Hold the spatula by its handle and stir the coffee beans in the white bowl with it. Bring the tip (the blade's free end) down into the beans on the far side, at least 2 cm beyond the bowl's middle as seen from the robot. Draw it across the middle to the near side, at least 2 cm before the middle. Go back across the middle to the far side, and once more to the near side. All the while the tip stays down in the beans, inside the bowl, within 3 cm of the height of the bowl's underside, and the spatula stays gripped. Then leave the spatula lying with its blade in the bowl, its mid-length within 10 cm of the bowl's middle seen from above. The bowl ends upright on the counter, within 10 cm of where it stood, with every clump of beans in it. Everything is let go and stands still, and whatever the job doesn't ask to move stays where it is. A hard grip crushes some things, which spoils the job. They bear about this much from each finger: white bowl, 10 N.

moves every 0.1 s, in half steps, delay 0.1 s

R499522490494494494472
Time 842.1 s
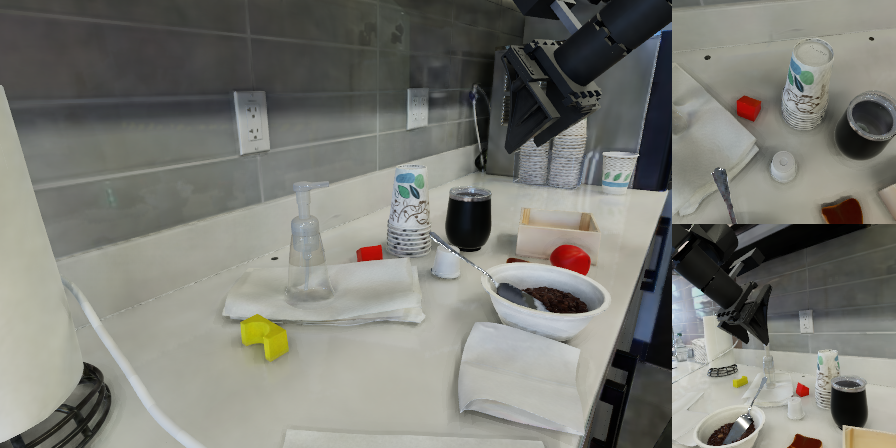C518 R563520389452563561578499562075

R497542479487490487472
R497570467481484478487
R495594459475478472508
R492590467475480475500
R492598464472478473500
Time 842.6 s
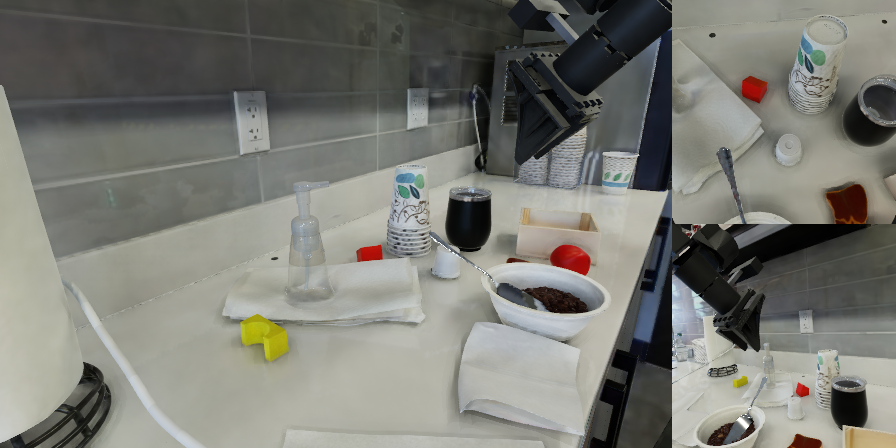C518 R563525386454569555575497566046

R491602461471476470500
R493592462474478474500
R495590464475480475500
R498582466477482476500
R499580464477482476500
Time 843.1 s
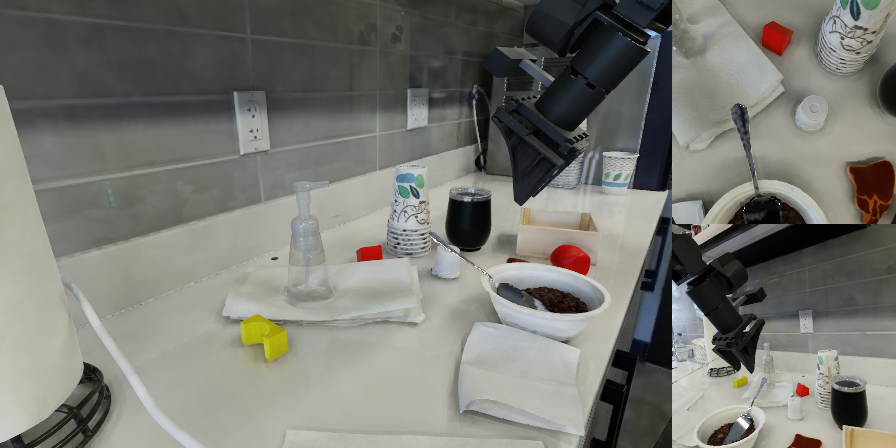C518 R562537381458581542568497574046

R500576467478482479500
R502570471479484480500
R503562473482486484500
R502556475483488485500
R503552476483488485500
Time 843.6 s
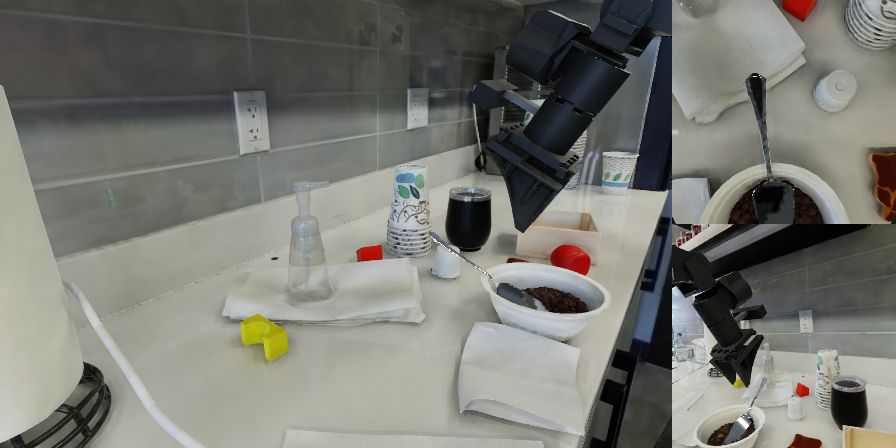C518 R561545377462586533562498578046

R503550476483490485500
R504552474483490485500
R504552474485490486500
R505546477485490486500
R506540480487492487500
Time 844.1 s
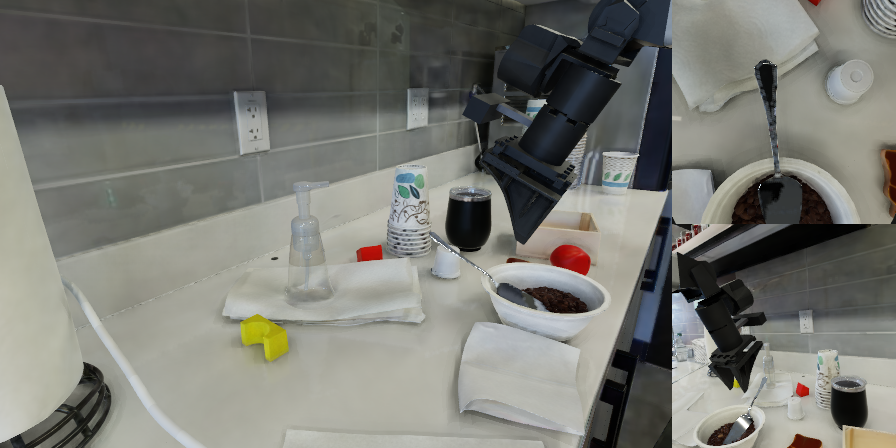C518 R561548376464589529560498580046

R506536483489494488500
R505532484491494492500
R505530484491494492500
R505532484491494492500
R503526488493496493500
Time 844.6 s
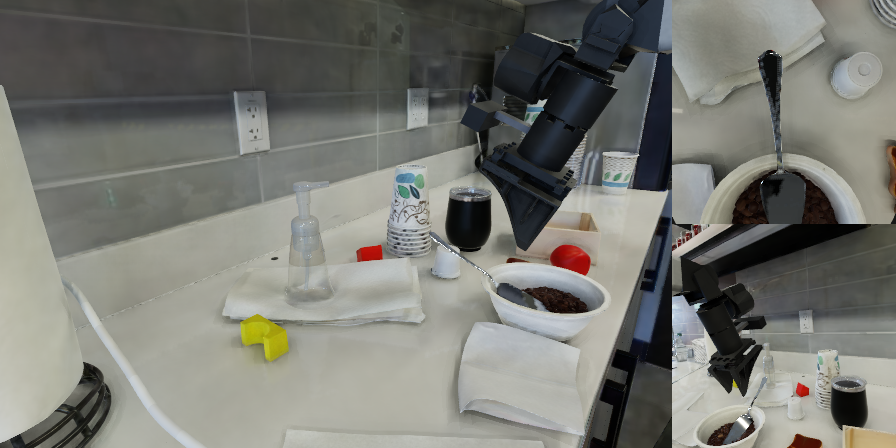C518 R561551375466590526558499581046

R503518492494498494500
R503508495
hold
hold
hold
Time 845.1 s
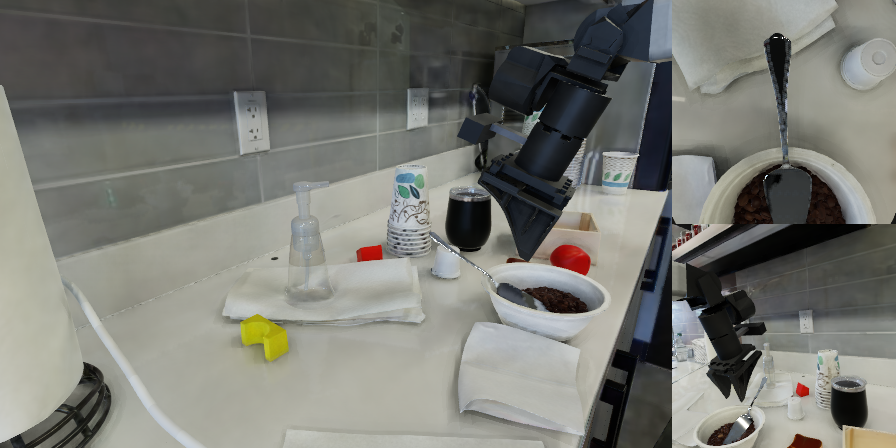C518 R562553374468592523557499582046

hold
R481496512
R464494524
R438494542
R427488553504502505500
R442486544506504506500
R452496539506506506500
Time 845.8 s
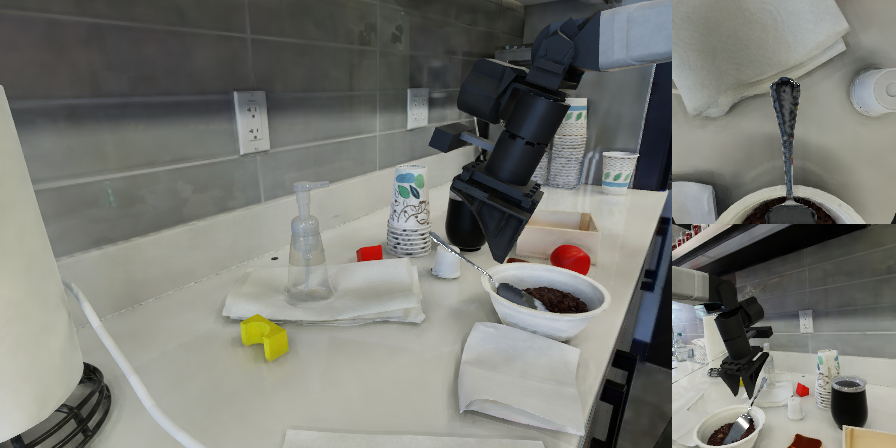C518 R554555378470593520555500583046

R457502535506506506500
R455506538506506506500
R460506534506506506500
R468504529506506506500
R472500525507506507500
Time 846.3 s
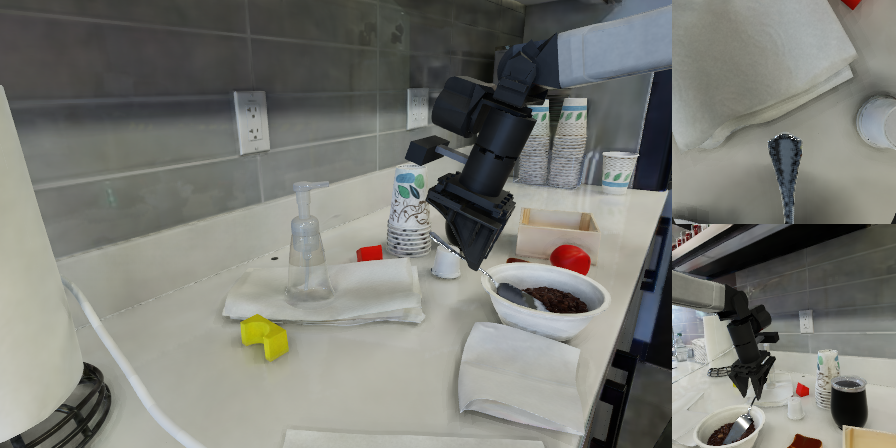C518 R548560382470594519555501583046

R476498523507506507500
R480500521506506506500
R485506517505506503500
R485510517505506503500
R489512514503506502500
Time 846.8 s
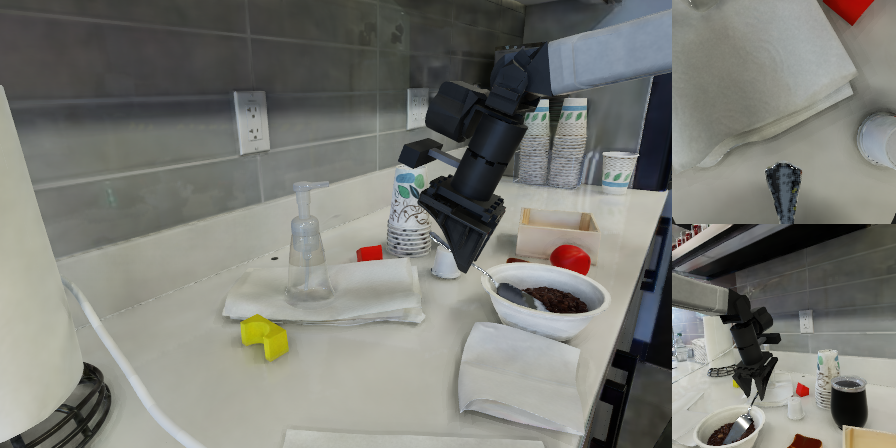C518 R544561384467592521555500583046

R494512510502506501500
R497510508
R497506508
R496504510503506499500
R496504510503506499500
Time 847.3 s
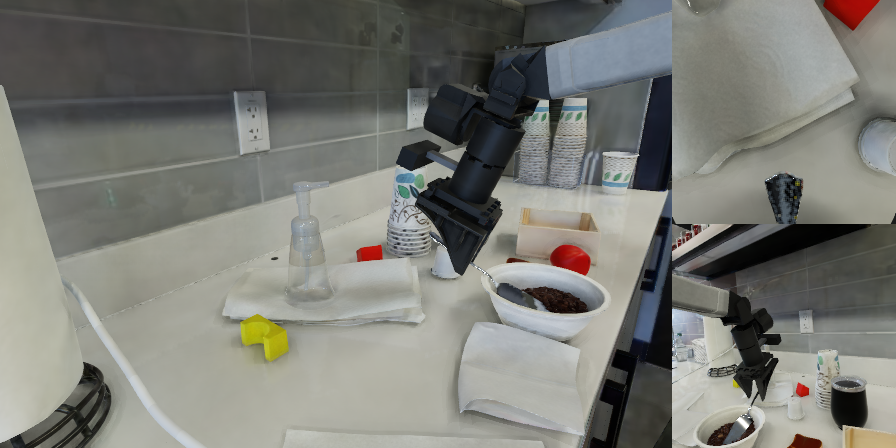C518 R544562384467592521555500583046

R496504510502506501500
R497504508
R500502504
hold
hold
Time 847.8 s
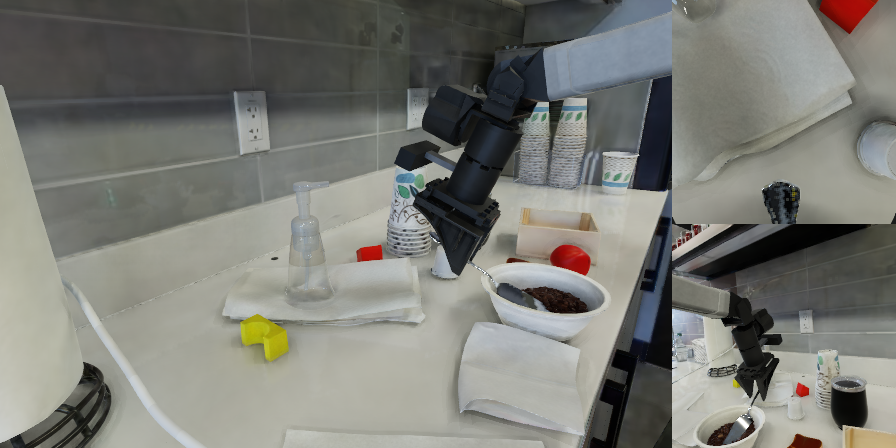C518 R543563385467592522557500582046

hold
hold
R500502500498500499460
R500500500500500500460
R499498502500500500470
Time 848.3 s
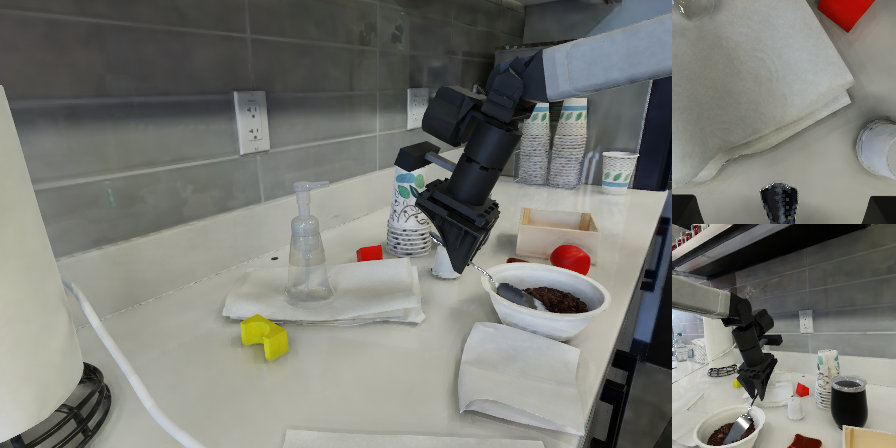C518 R544563385468592522557500582021

R500496500500500500491
R499496502500500500492
R500496500500500500492
R499496502
R498484503503500502492
R497470505504500505492
R489452495505490510492
R480434487507480516492
R470420476507468523492
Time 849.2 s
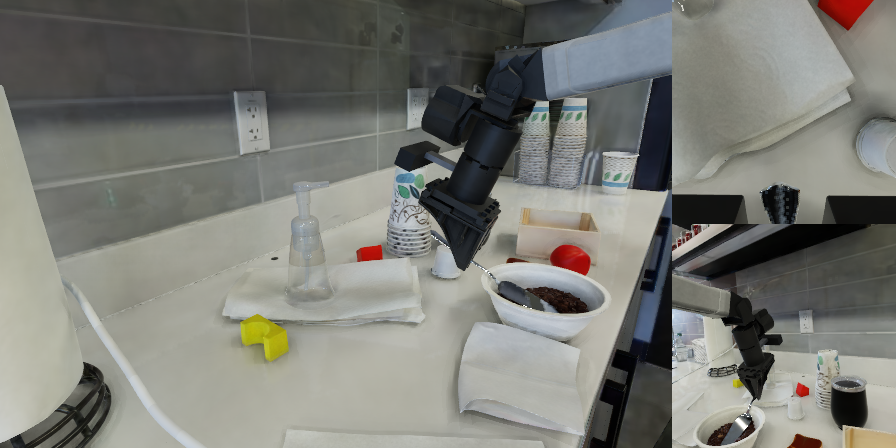C518 R544562385468592522557500582009

R464408463506458528492
R462402455508450533492
R464398452508446536492
R470404450508446536492
R472410450508446536492
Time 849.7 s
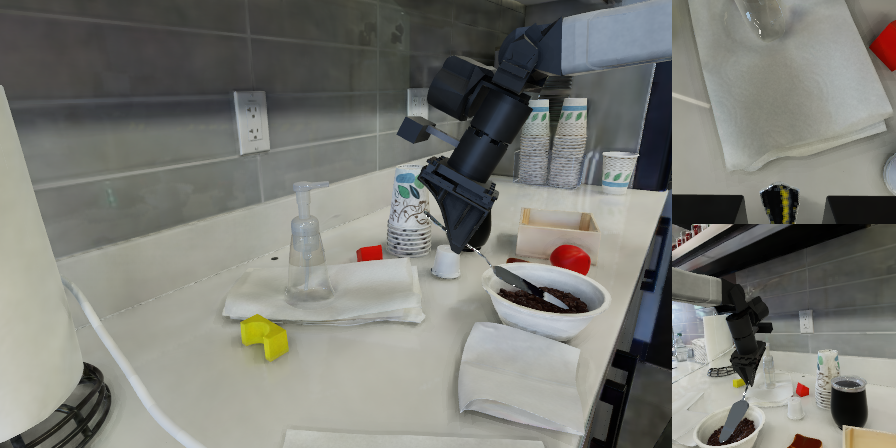C518 R539553379454588513537507592009

R476416447507444535492
R479418447507444535492
R484422447507444538492
R489422450509444539492
R498428451509444539492
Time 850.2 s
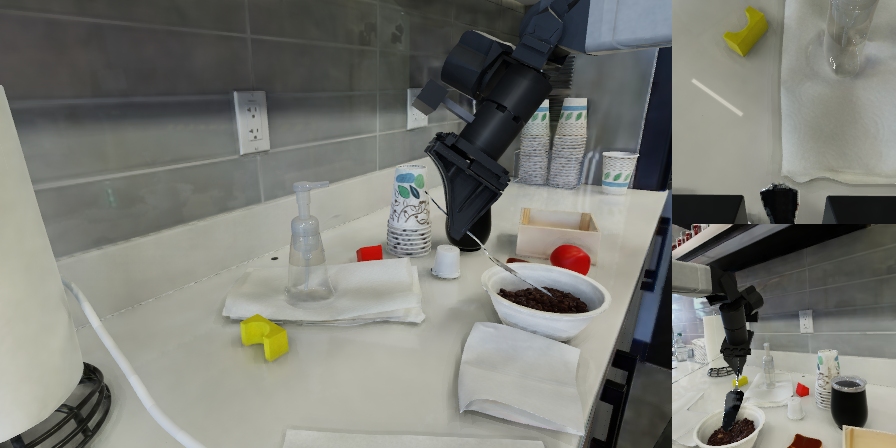C518 R536545371439579495507511599009

R502434452509444539492
R508442458509446539492
R516450460507448538492
R519458462507448538492
R523464463507448538492
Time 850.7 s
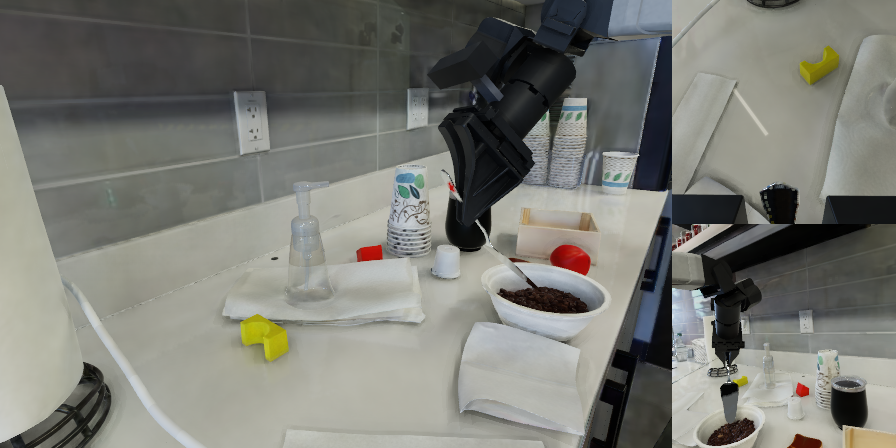C518 R537538364431568475475511596009

R526468467509448539492
R526468469511446540492
R508482486511460535492
R490492505511474531492
R480502513510486522492
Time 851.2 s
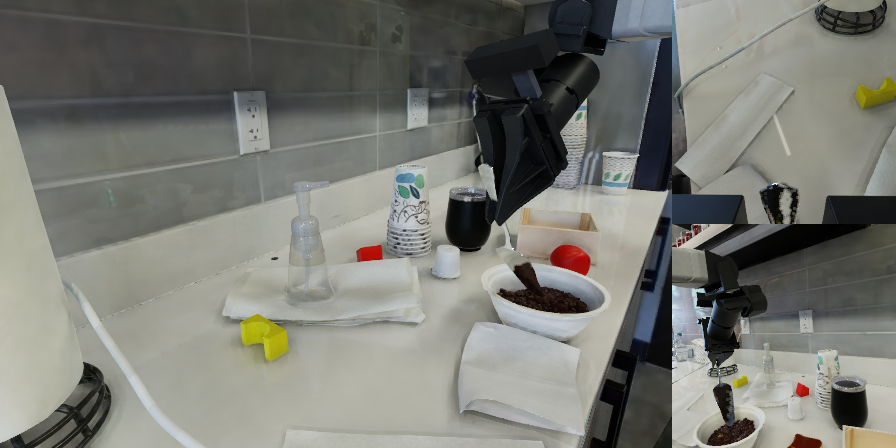C518 R542536358431557455448505585009

R485508512506492513492
R492512509500496507492
R496514507
R496516507
R496516507
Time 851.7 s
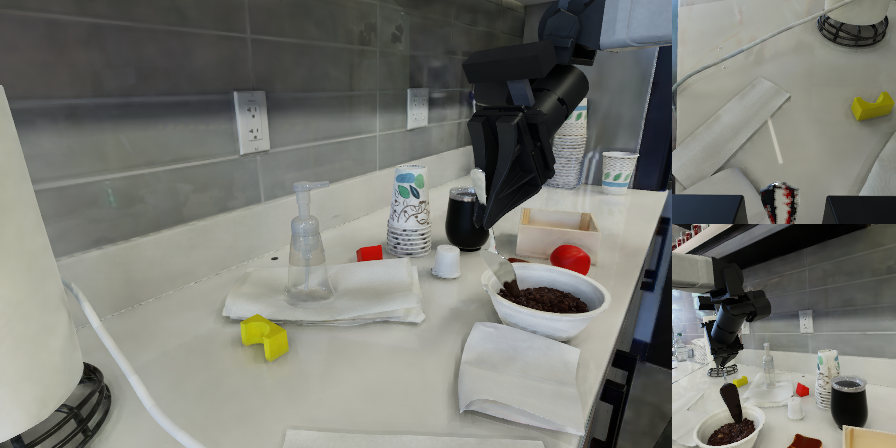C518 R540539360431556454445502584009

R496514507498500503492
R497508505
R500504504
hold
hold
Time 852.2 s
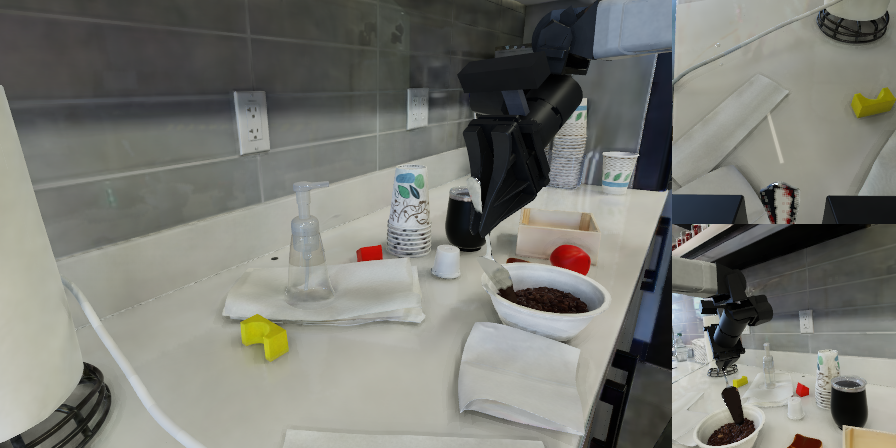C518 R540541360431556453445503584009

hold
R504502500499500502492
R506504499498500499492
R513506494495502492492
R520510491492504486492
R529514488489506479492
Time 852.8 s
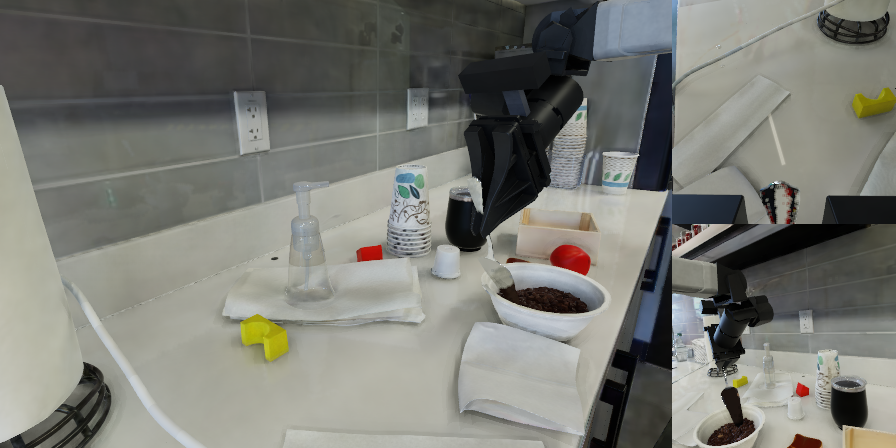C518 R540541360431555453446505584009

R534516488489510476492
R532514490490510475492
R534514488490510475492
R529510492492508479492
R522508495495508482492
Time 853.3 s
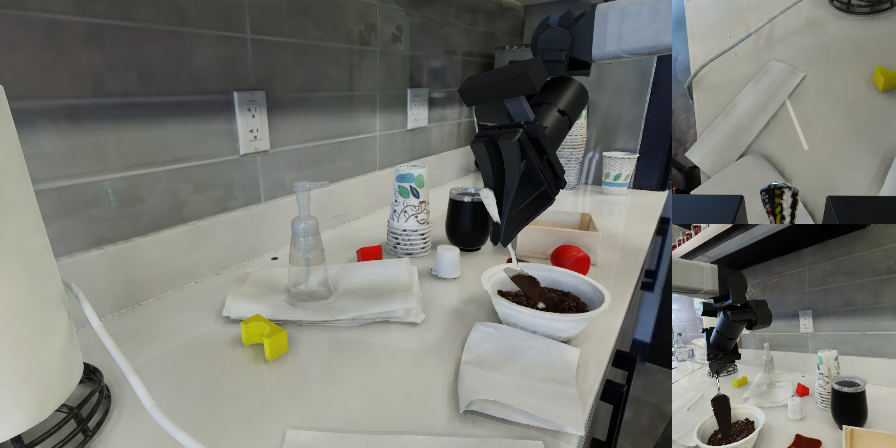C518 R546543357437560451450518585009

R512504500498506492492
R504500505501504498492
R494496506504500505492
R486492510507498511492
R477488514511494521492
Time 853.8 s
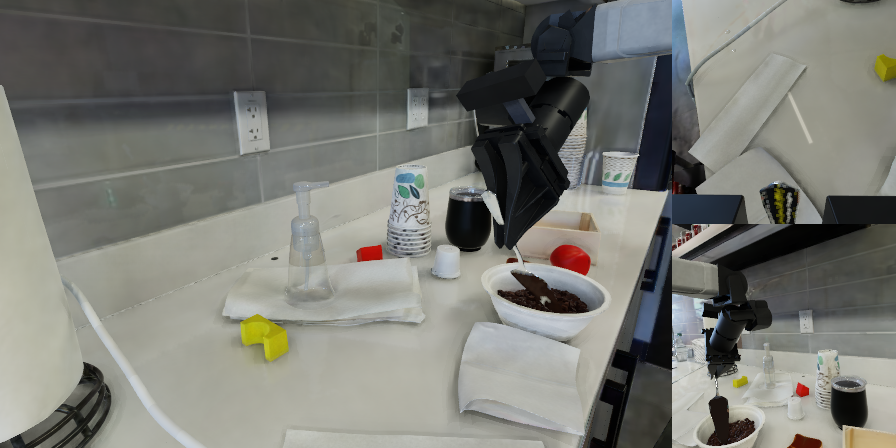C518 R546544357438561451452519586009

R470484514513492525492
R470482514512490526492
R472480511512490526492
R479482508509492520492
R482486505508494517492
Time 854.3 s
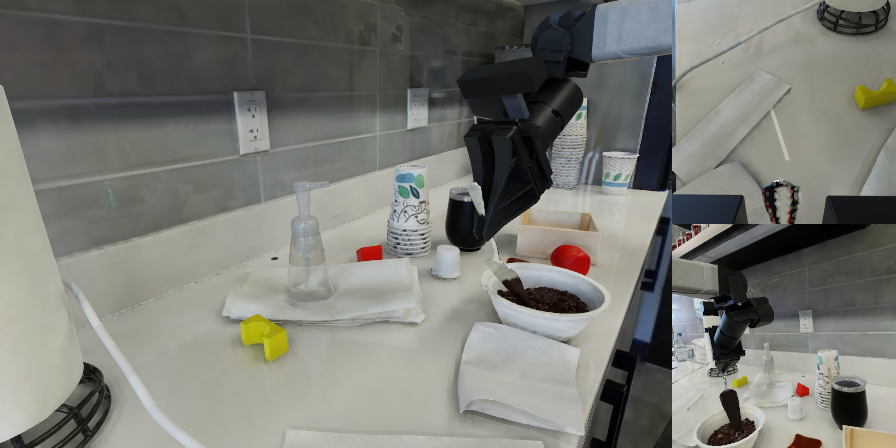C518 R540542360431556453447505584009

R493492500504496509492
R502496497499498502492
R514502490495502492492
R522506488492504486492
R528510485489506479492
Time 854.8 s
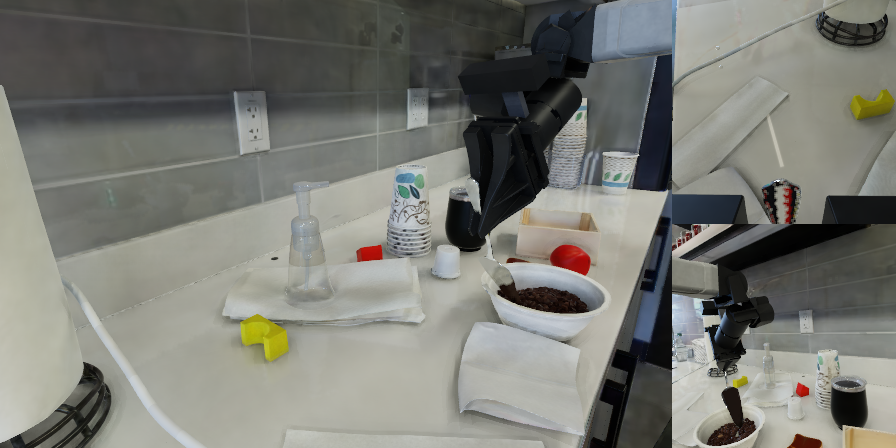C518 R540541360431554453446504584009

R534512483488508474492
R534512488490510475492
R532512490490510475492
R528510494492508479492
R522508495495508482492
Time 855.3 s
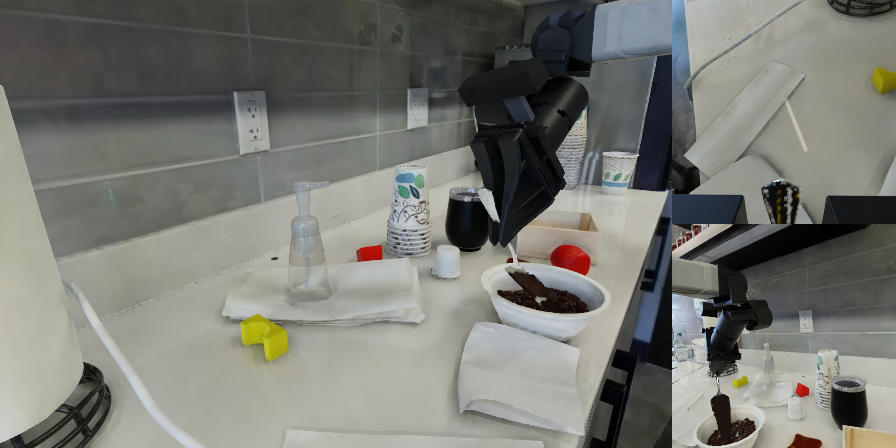C518 R545543357437560450450517585009

R503498502508504479492
R490490505518500476492
R482494510530496471492
R479502508538492470492
R491524506541492464492
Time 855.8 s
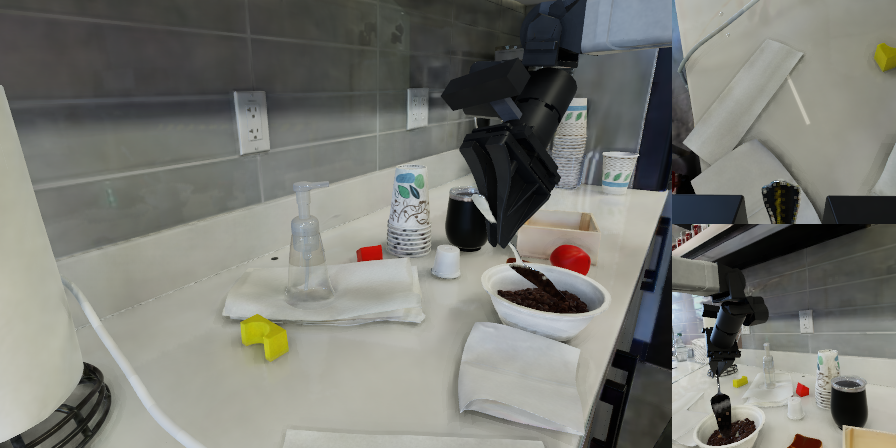C518 R544544357445570455451517586009

R499542509544492464492
R505552510543494465492
R512556507538496470492
R520554503530498471492
R517536503524500480492
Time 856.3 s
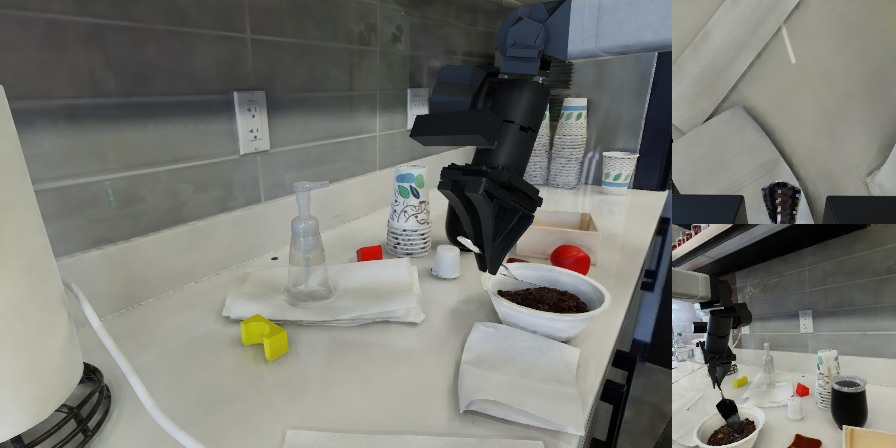C518 R543553357464588469447508584009

R513522501521500485492
R511516497518500490492
R510512495515500491492
R509506494513500494492
R506502494514500497492
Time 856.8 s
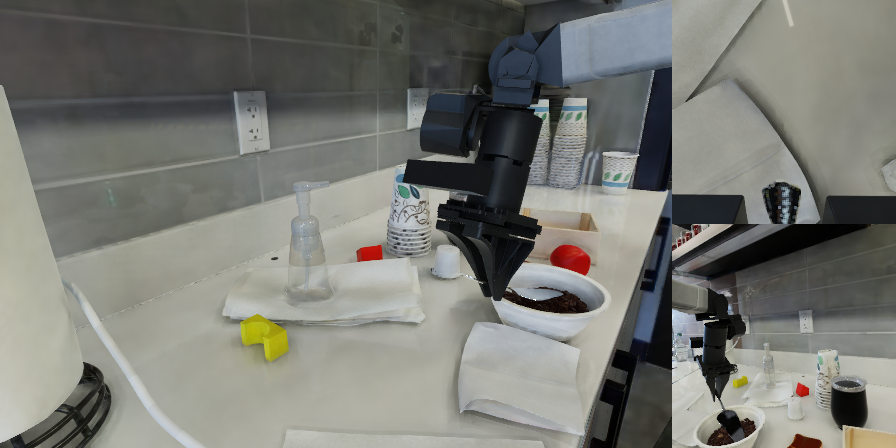C518 R544560356474594477446506584009

R506502494514498497492
R507500493514498497492
R504494493513498499492
R502488497511500502492
R501482498508500503492
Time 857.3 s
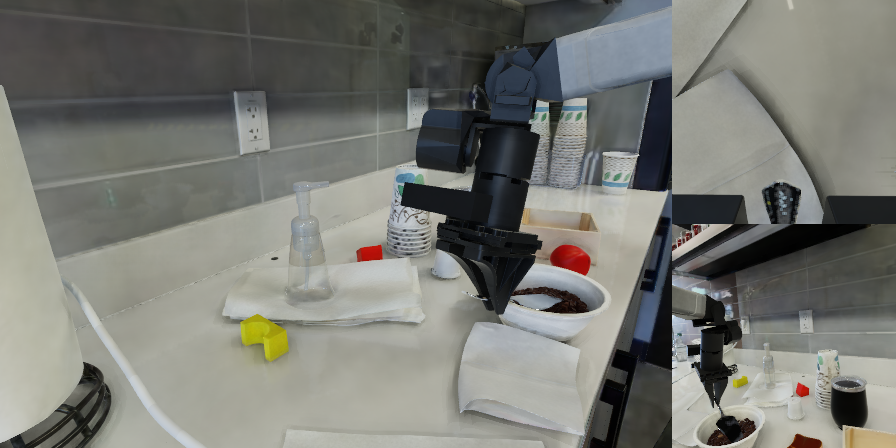C518 R545564356479596480445505583009

R501480498507500504492
R502480497507500504492
R502480497507500504492
R502482497505500503492
R499488497
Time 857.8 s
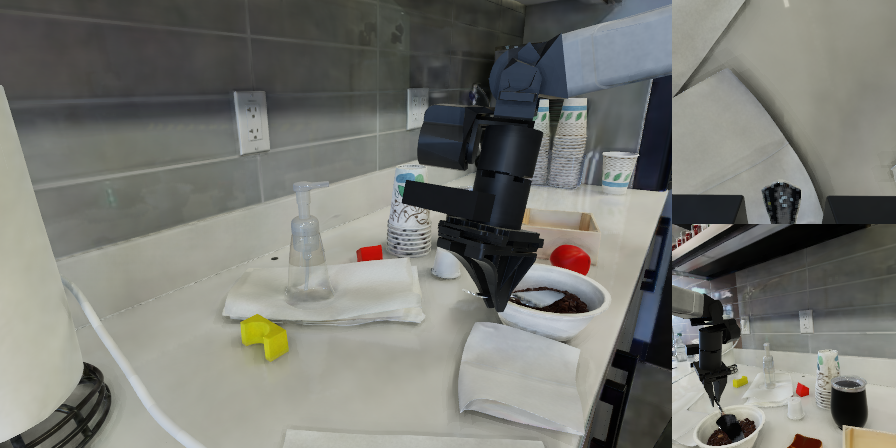C518 R545563356478596482445503583009

R501496498
hold
hold
hold
R500498500500500500540
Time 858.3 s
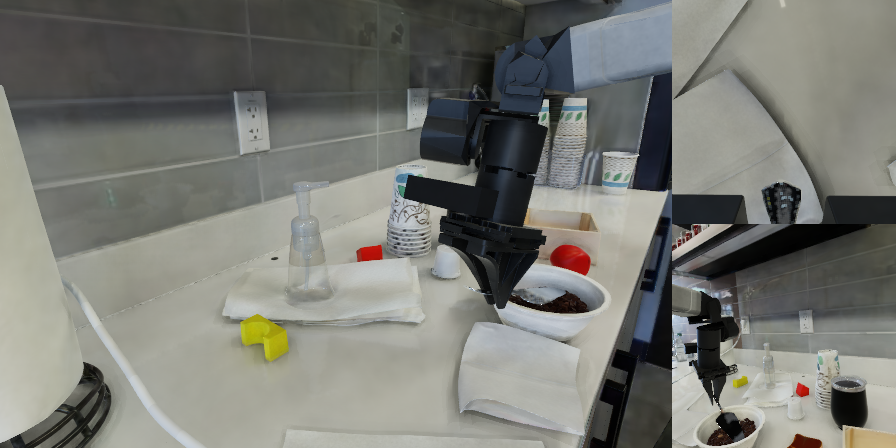C518 R545562355477596484445501584009

R500498500500500500540
R500492500500500500540
R500486500499500502538
R501458506504500509519
R501428510507500516509
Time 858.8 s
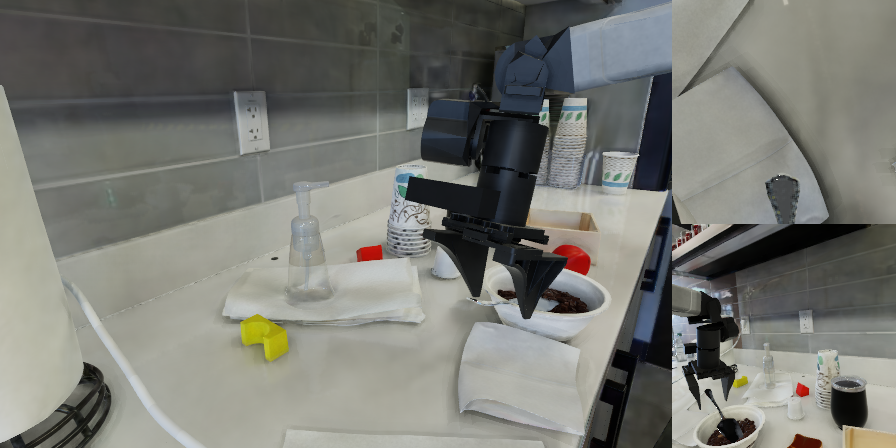C518 R546562355479596483445503584071

R499396516512500526500
R497382520516500531500
R499394521514500530500
R502412523513500525500
R500448519507498516500
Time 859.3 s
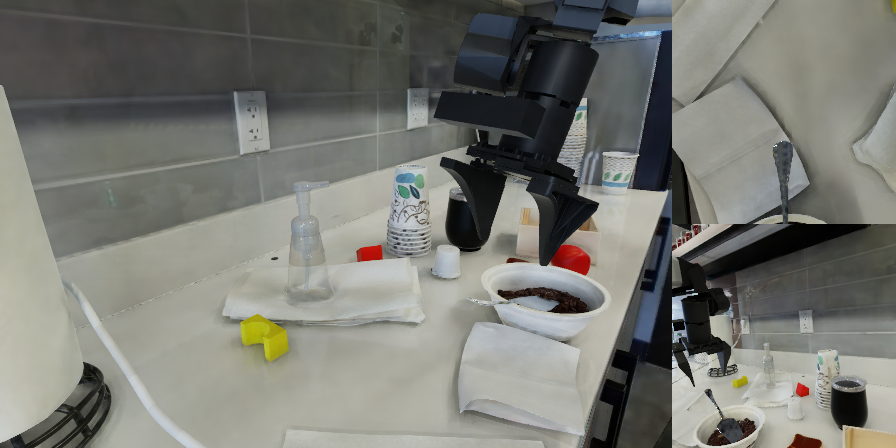C518 R548543355465593490446489584074

R496476514502498508500
R495492511
R495496508
R494496510
R494496510
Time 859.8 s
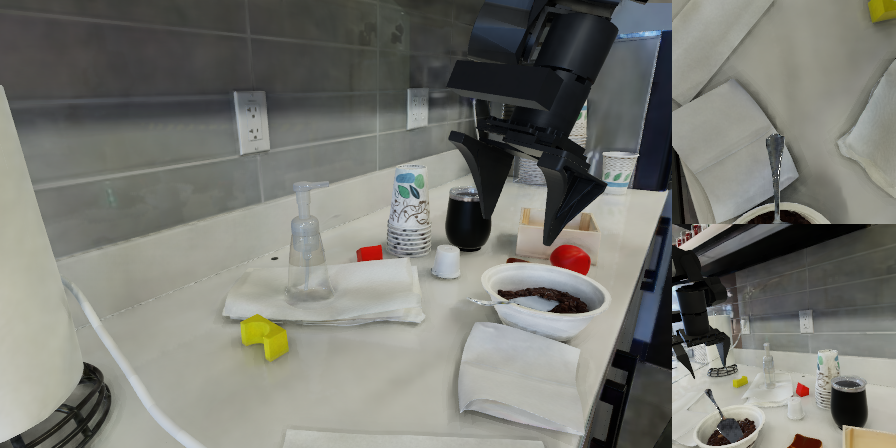C518 R548539356462592492447485583074

R495496508
R495500504
R496504502
R497506501
R499506502
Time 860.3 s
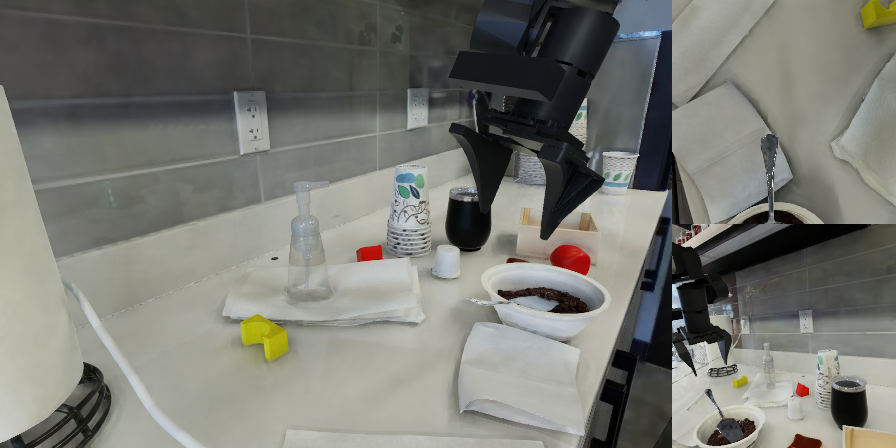C518 R548537357460591492446484583074

R499504502
hold
hold
hold
hold
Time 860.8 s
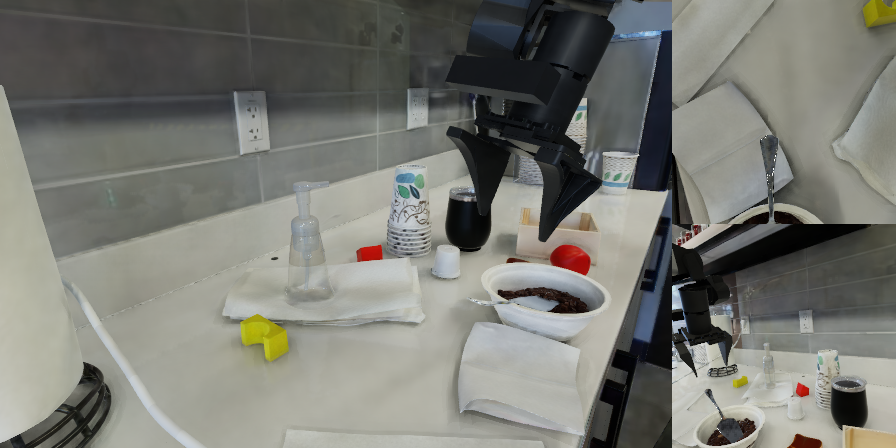C518 R548538357461592491446485583074

hold
hold
hold
hold
hold
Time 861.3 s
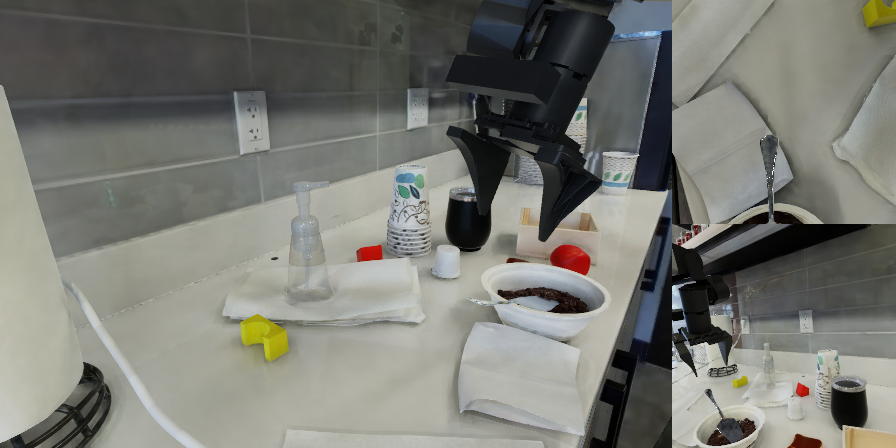C518 R548538357461592491446485583074

hold
hold
hold
hold
hold
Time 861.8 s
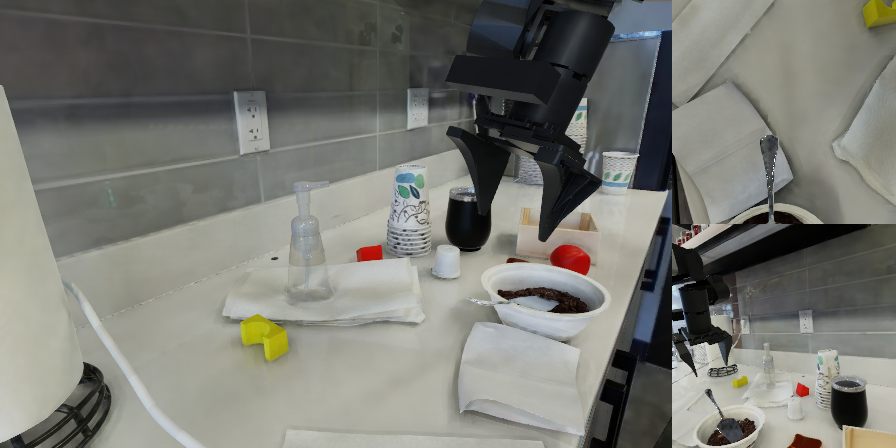C518 R548538357461592491446485583074

done
